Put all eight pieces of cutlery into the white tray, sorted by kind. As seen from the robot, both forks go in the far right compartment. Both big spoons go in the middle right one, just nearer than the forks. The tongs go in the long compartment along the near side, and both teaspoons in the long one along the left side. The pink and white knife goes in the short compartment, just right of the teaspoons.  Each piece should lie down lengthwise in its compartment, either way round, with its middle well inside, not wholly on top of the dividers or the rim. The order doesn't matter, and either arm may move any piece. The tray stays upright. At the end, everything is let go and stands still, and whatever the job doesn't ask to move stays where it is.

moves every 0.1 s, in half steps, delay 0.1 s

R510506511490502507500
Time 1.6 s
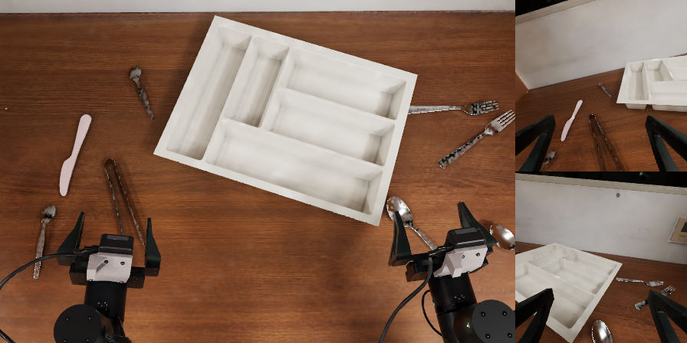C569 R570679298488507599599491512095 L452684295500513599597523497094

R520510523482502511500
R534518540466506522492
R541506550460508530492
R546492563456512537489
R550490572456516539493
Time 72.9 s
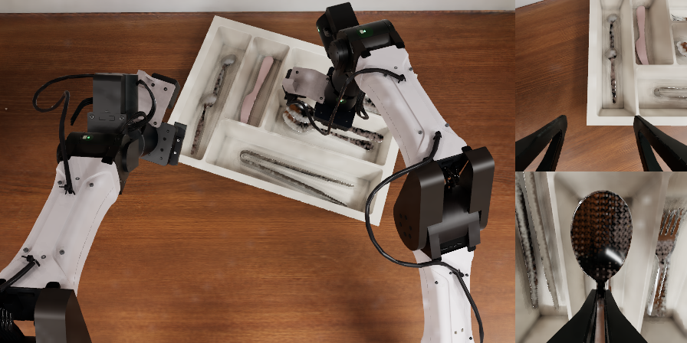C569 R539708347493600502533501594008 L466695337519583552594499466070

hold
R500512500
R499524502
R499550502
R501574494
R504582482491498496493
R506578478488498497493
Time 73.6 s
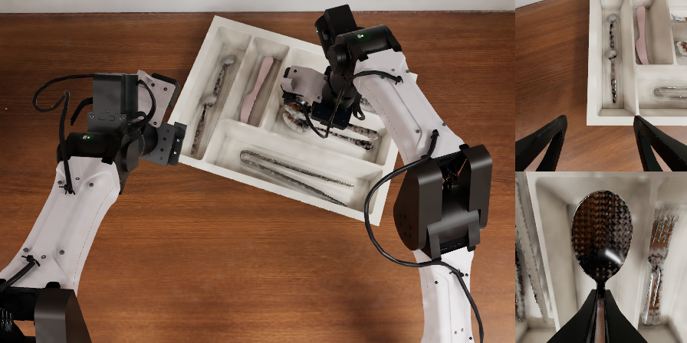C569 R538714350492599506533497594008 L465695337519583552594499466070

R506558478490500498493
R505544480492500498493
R504532482492500498493
R503526484492500498493
R503524484492500498493
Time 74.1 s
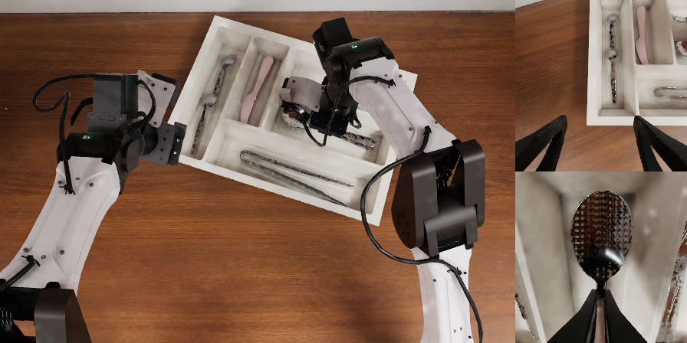C569 R538719350492600505533498595008 L465695337519583552594499466070

R503524484493500497493
R503522484495500497493
R503520484494500499493
R502518486494500499493
R502510492
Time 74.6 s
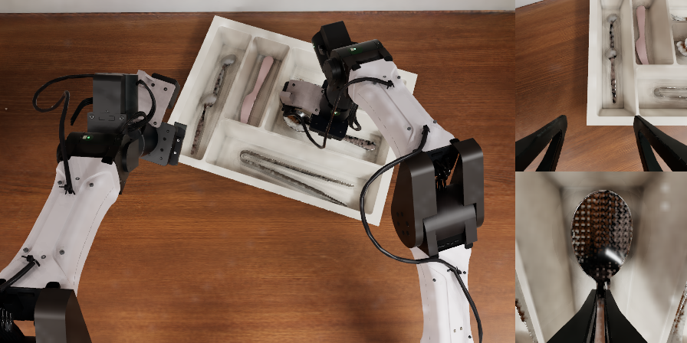C569 R538721349493600503533500595008 L465695337519583552594499466070

R501508494
R500506496
R501504498
hold
hold
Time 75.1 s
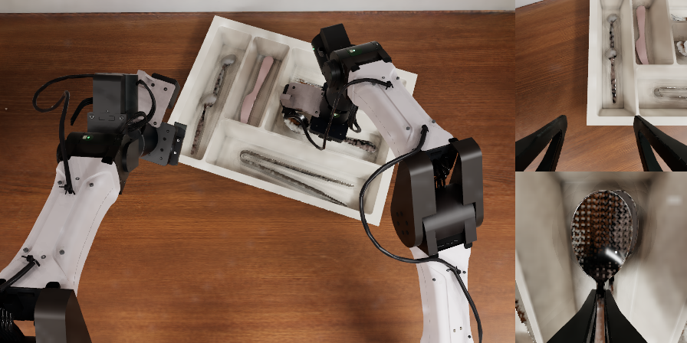C569 R539722348493600502533501595008 L465695337519583552594499467070

hold
R500500500500500500517
R500500500500500500517
R500500500500500500512
hold
hold
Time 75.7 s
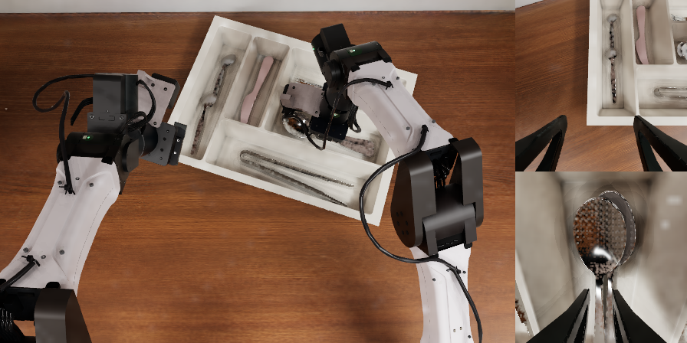C569 R539722348493600502533501595023 L465695337519583552594499467070

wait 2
R500498500
R500466500
R500436500
R514388498
R527354504512500503500
R568358477516500503500
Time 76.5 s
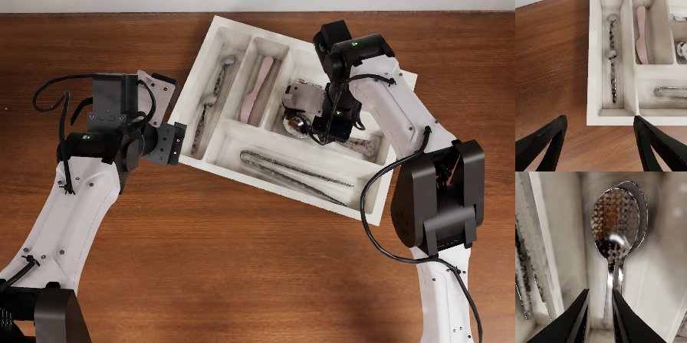C569 R541716342496600492532509594023 L465695337519583552594499467070

R602362466523500506500
R621386448520502505540
R614422449516500503540
R582454456510496502525
R561466464508494502507
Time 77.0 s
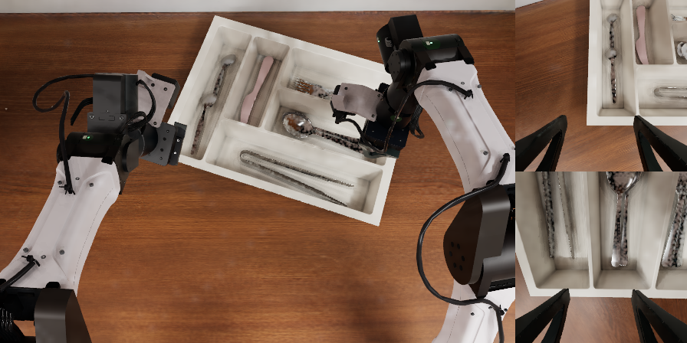C569 R561700332494600498534504594066 L465695337519583552594499467070

R534466485510494502500
R517464497512496503500
R507464503512498503500
R505466503510500502500
R505466503510502502500
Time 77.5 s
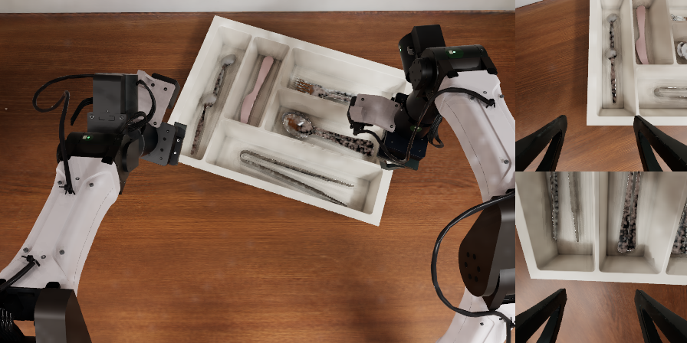C569 R564700329494600497531505595069 L465695337519583552594499467070

R505466503510502502500
R505470503510502502500
R504482502505500503500
R500494500
hold
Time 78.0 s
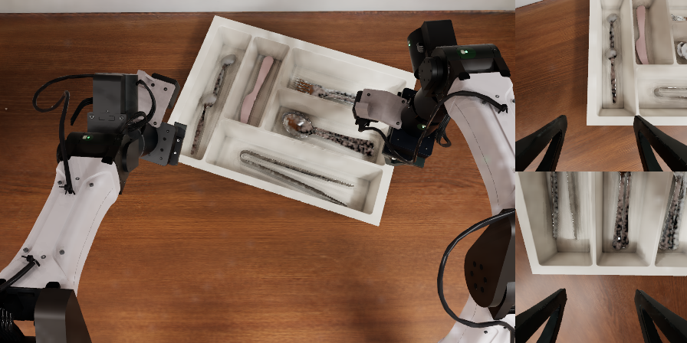C569 R565695330494600502532500595069 L465695337519583552594499467070

R497504501
R497504501
hold
hold
hold
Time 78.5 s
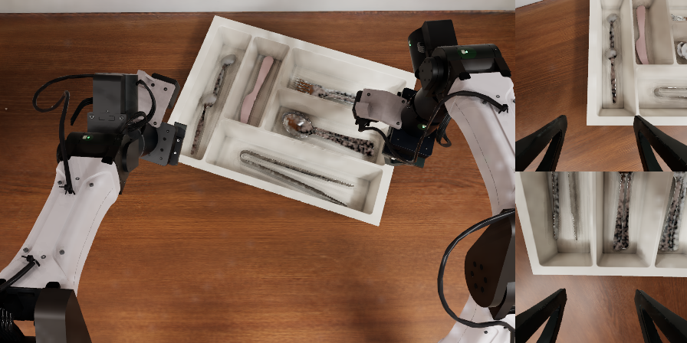C569 R565695330493600502532500595069 L465695337519583552594499467070

hold
hold
hold
hold
hold
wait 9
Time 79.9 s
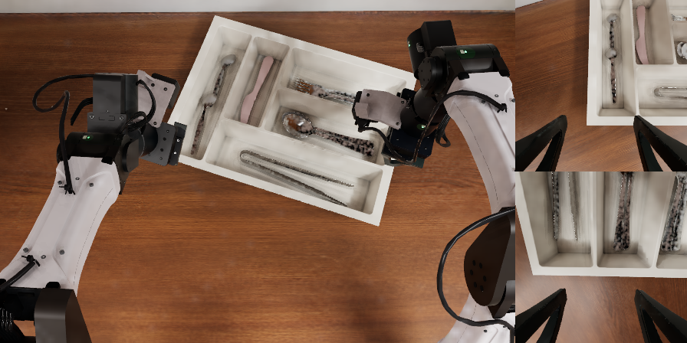C569 R565696330493600501532501595069 L465695337519583552594499467070

hold
hold
hold
hold
hold
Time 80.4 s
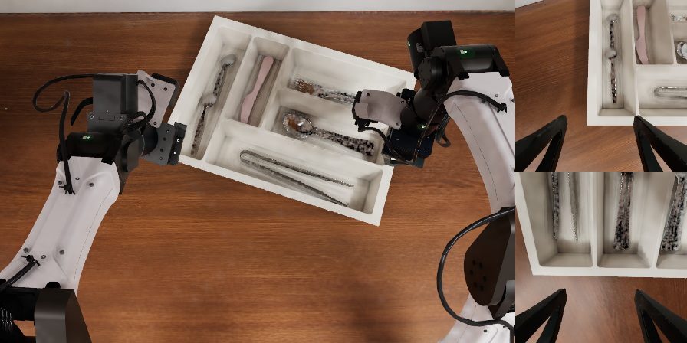C569 R565696330493600501532501595069 L465695337519583552594499467070

done
